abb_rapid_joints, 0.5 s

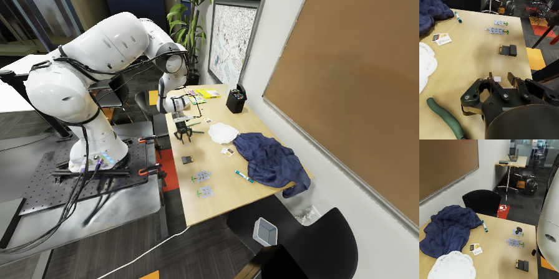R joints 14 63 21 -111 -73 111 -5, 396 123 29, 9 -75 -66, -99 -14 2, 49. Camera 250 -507 754, 33 61 -73, 92 -37 10
MoveAbsJ [14.1,62.7,20.8,-110.9,-73.0,111.3,-4.7], vmax, fine, tool0;
g_MoveTo 49.5;

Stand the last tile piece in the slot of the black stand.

MoveAbsJ [14.0,64.8,20.7,-108.8,-73.4,112.1,-4.1], vmax, fine, tool0;
g_MoveTo 49.9;
